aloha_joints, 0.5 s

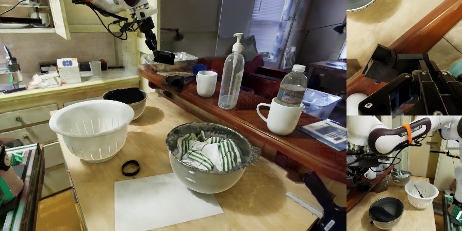R joints 25 19 9 -91 -20 125 73, 642 351 297, 36 -3 -93, 49 86 16, 10. Camera 282 -594 469, 40 80 -45, 90 -43 4
[0.438, 0.324, 0.148, -1.585, -0.349, 2.185, 1.273, 0.12]

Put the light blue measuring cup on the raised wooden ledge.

[0.587, 0.695, 0.041, -1.098, -0.488, 1.984, 1.586, 0.00]
